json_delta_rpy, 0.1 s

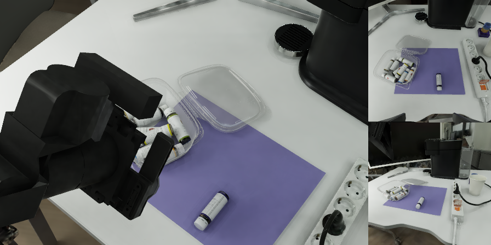R 335 6 280, 74 2 -67, 4 -100 0, 74. Camera 149 -244 819, 44 38 -81, 65 -76 0

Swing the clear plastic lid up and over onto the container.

{"arm": {"position": {"x": 9.5, "y": -0.3, "z": -11.5}, "rotation": {"roll": 0.6, "pitch": -0.3, "yaw": 2.4}, "grip": 0.45}}
